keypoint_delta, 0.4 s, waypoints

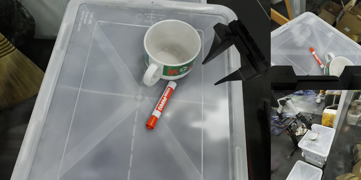R 143 405 243, -70 69 -19, -46 -22 86, 41. Camera 529, 0 89 45, 100 0 0

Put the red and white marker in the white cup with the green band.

R490524498509505493499503499
